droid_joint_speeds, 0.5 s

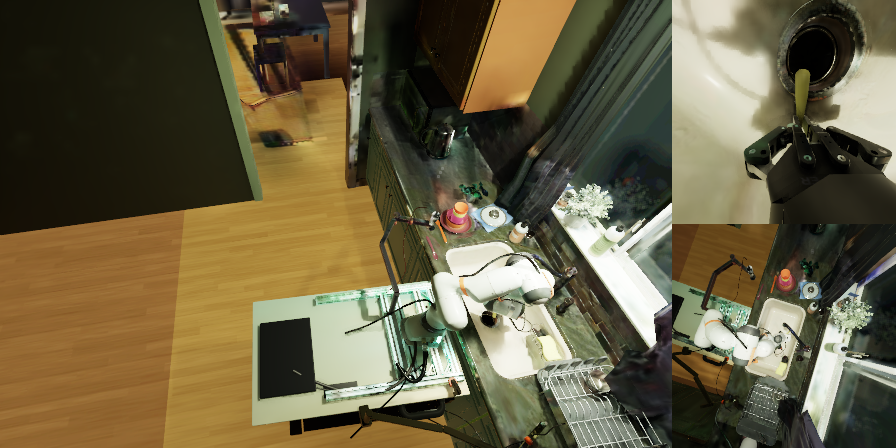R joints -1 52 4 -125 -59 188 1, 465 155 -210, 10 19 -98, -86 51 1, 12. Camera -558 -589 1702, 7 60 -80, 99 -12 0

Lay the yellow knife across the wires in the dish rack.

[0.01, 0.00, 0.00, 0.00, 0.02, 0.00, -0.01, 1.00]
